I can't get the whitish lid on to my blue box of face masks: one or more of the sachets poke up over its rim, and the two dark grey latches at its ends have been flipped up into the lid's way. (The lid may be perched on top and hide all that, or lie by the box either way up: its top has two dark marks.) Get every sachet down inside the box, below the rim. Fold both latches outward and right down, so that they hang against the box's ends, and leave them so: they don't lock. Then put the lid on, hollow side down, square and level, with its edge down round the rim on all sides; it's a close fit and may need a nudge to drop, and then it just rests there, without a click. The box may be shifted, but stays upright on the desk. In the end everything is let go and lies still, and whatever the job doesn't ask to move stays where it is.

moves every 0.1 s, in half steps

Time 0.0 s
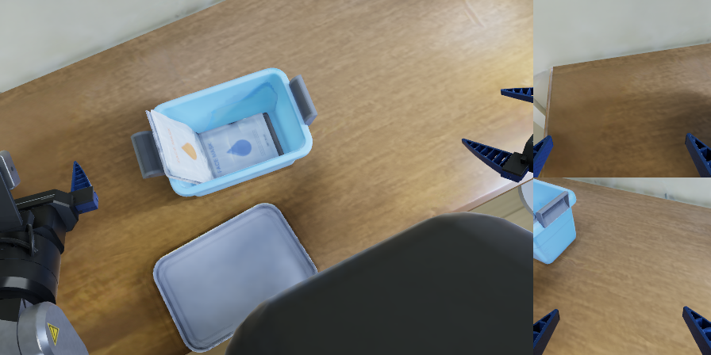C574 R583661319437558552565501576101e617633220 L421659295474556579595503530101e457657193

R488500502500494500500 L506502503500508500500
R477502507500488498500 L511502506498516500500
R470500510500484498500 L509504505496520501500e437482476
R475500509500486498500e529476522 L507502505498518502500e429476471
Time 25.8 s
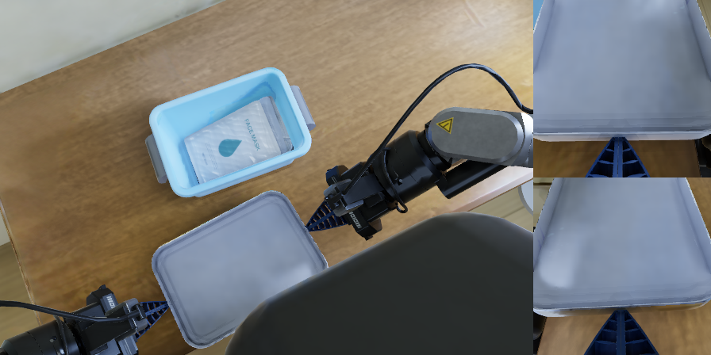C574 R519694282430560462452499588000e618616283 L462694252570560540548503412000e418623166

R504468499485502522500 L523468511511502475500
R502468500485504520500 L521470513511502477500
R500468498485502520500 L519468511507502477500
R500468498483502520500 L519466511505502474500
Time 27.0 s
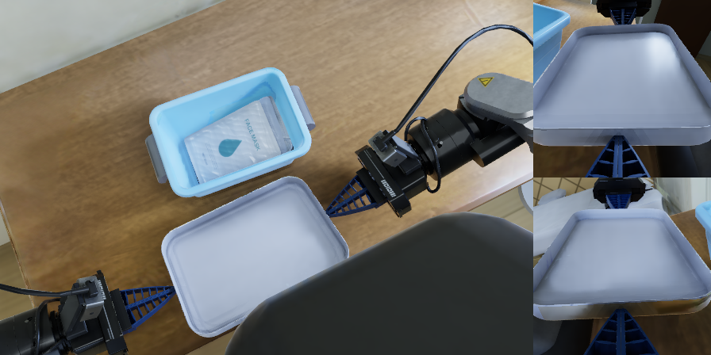C574 R525679285417525450458529586000e617622279 L468679257589524539545473415000e420631175

R496470498464504497500 L516472504477500473500e487494523
R496470499462504495500 L517472506473498472500e485490524
R496470499462504495500 L515474506471498474500
R494470499463504493500 L515476506471498474500
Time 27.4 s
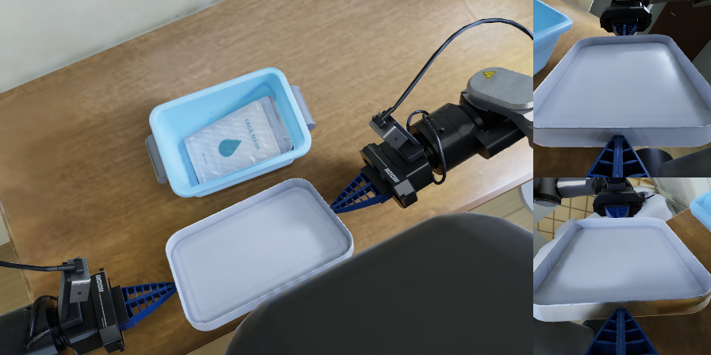C574 R526675286416517449464554576000e615622281 L469675258591516538540448425000e418630178

R494472499463502493500 L516476504471500476500
R496474499463502493500 L518474504471500476500
R494474499463504491500e492490517 L516474504471498476500
R492474499463504491500e496488516 L513476506469498476500e488490513
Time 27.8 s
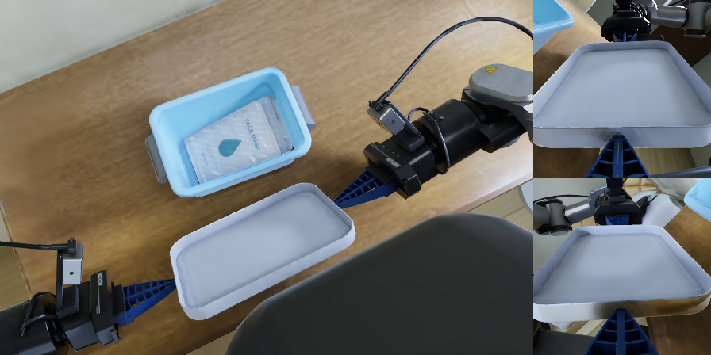C574 R527671287415510448473576559000e615621283 L470671259592510538532426441000e417630180

R494476499463504491500 L515476506469498476500e488490515
R494476501463506491500 L513478508469496476500
R494476501463506491500 L515478508471496476500
R494476503465506491500 L513480510471496478500
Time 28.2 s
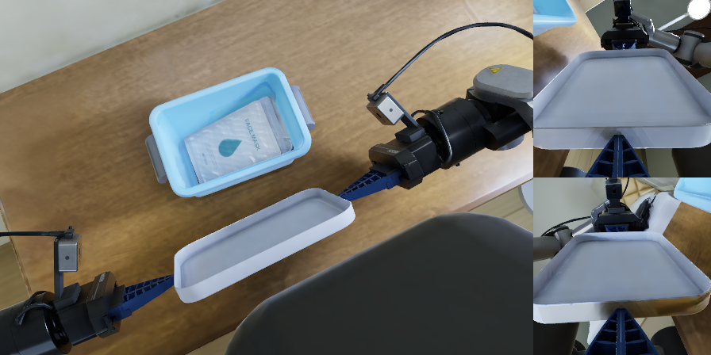C574 R528668288413505451484591538000e615619284 L470667261591504540521410462000e416628181

R494476503465506489500 L513480512471496478500
R491478505465506489500 L513480512469496478500
R491480505465506489500 L511480511468496480500
R491480507465506489500 L511480511470494480500
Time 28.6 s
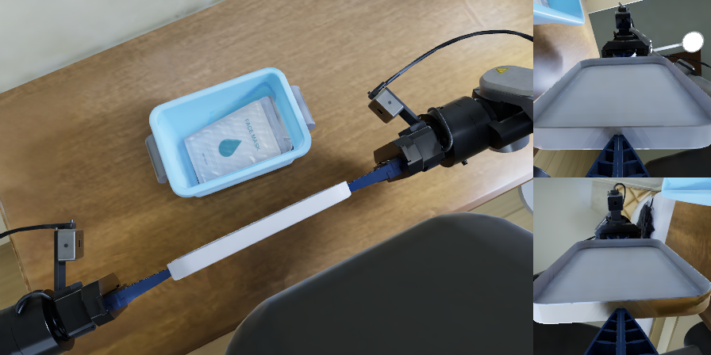C574 R528665291410502456495599514000e616617284 L470664263589502545509401486000e415627182

R491480509465508487500 L510482513470494480500
R489482509467508488500 L510484513468494480500e490486501
R489482507467508488500 L510484515468494482500
R489484509465508487500 L510484515468494482500
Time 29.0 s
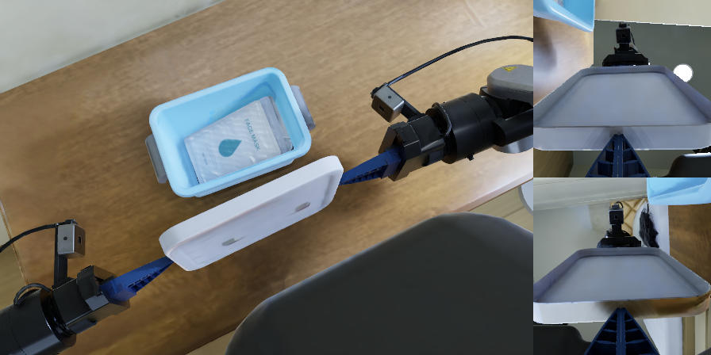C574 R527662294407503463507599489000e617614284 L469663267586502551496401511000e413624181

R489484509466508485500 L510482517468494482500
R489486511468508486500 L508484517468494484500
R486484512470508486500 L508484519470494484500
R486486514470510484500 L507486521468494486500
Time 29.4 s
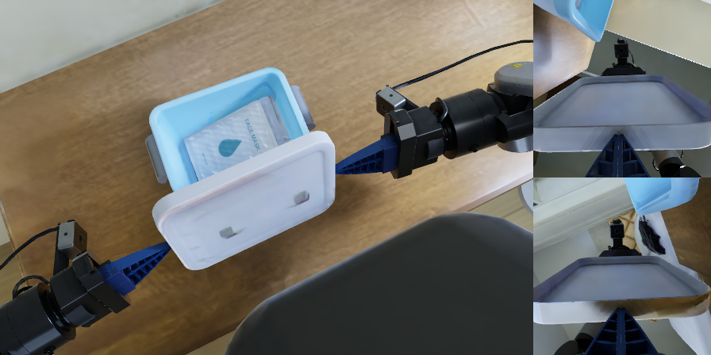C574 R526661299405508470518592465000e619609285 L468662272582507556484408535000e411620181

R486486514468508484500 L505486523468496486500
R486486514470508484500 L505486523470496486500
R484488518472508484500 L505488525469494488500
R487488508483504492500 L508488513481498493500
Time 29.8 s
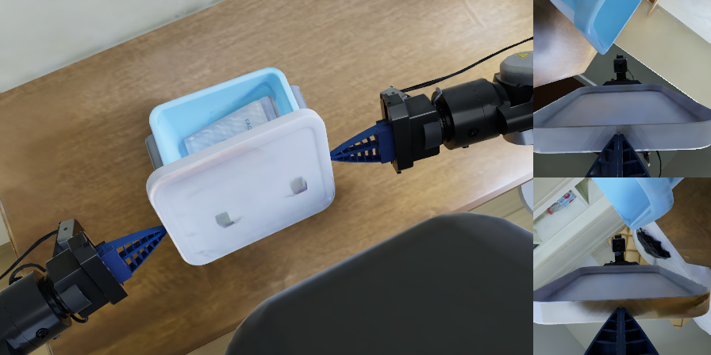C574 R525661304404515475527579445000e620604286 L466661277580514559475420554000e408615183

R487488508485502492500 L508488513483500494500
R486490512477504487500 L506490517475498491500
R487490510483504490500 L506490517481498493500
R487490506485504490500 L506490515483498494500
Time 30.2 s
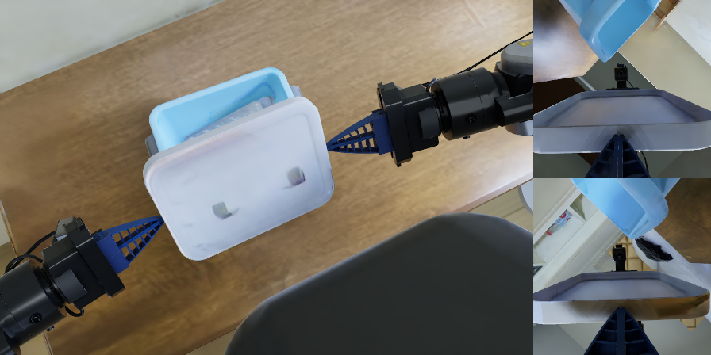C574 R524661307405521478531568434000e620601288 L465661281578521559470430565000e406611186

R487490508483504490500 L506492515481498493500
R487490508485502490500 L506490515482500496500
R487492504489500493500 L509490509488502496500
R488490502491500495500 L509492509488500496500
